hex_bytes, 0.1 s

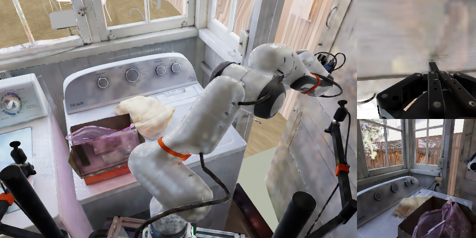R 664 637 1036, 83 9 55, -8 100 -4, 0. Camera 892, 0 68 73, 100 0 0

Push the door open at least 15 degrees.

800800800800800800FFD
